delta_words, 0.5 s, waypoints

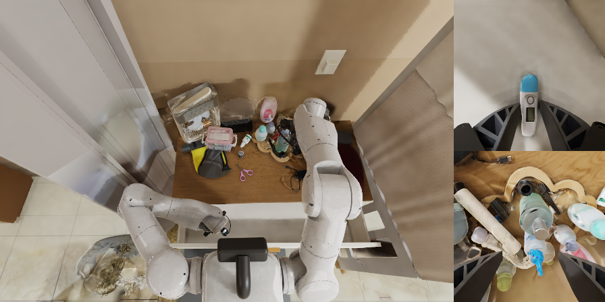R 275 862 505, 2 95 31, -93 -9 35, 66. L -85 1214 147, -3 100 4, -65 1 -76, 32. Camera 1031, -2 90 43, 100 2 0

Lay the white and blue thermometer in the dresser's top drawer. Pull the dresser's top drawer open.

R left 4 down 4 away 39 tipaway 1 cw 1 tipright 6 L right 0
